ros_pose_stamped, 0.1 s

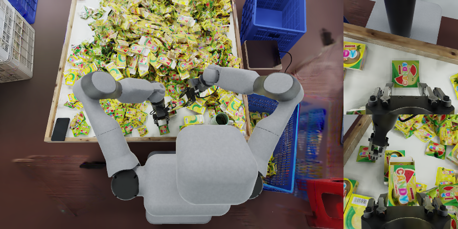R 439 -8 76, -17 49 -86, 94 33 0, 55. L 316 102 14, -33 -9 -94, -26 97 0, 47. Camera 5 52 1214, 30 0 -95, -1 -100 0
right_pose: {position: {x: 0.4391, y: -0.0082, z: 0.0757}, orientation: {x: -0.557, y: -0.787, z: -0.155, w: 0.217}}
right_gripper: {position: 0.0551}
left_pose: {position: {x: 0.3161, y: 0.1016, z: 0.0138}, orientation: {x: 0.129, y: -0.976, z: 0.021, w: 0.173}}
left_gripper: {position: 0.0468}

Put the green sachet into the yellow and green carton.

right_pose: {position: {x: 0.4391, y: -0.0082, z: 0.0756}, orientation: {x: -0.557, y: -0.787, z: -0.155, w: 0.217}}
right_gripper: {position: 0.0146}
left_pose: {position: {x: 0.3166, y: 0.1015, z: 0.0165}, orientation: {x: 0.129, y: -0.976, z: 0.021, w: 0.173}}
left_gripper: {position: 0.0023}
